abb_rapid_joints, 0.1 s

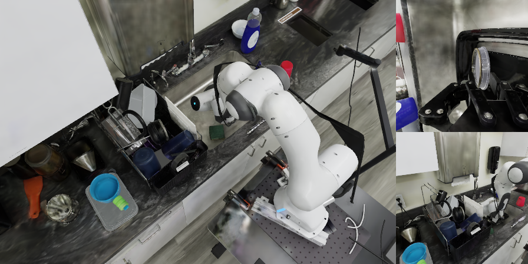R joints -5 60 -9 -98 -73 129 60, 545 -299 69, -11 -81 -57, 9 56 -82, 32. Camera 69 466 1367, 32 -32 -89, -70 -71 0
MoveAbsJ [-5.0,60.2,-8.6,-97.8,-72.5,129.5,59.9], vmax, fine, tool0;
g_MoveTo 32.2;

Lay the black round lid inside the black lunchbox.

MoveAbsJ [-4.0,48.2,-6.8,-108.1,-70.0,128.7,56.3], vmax, fine, tool0;
g_MoveTo 36.0;
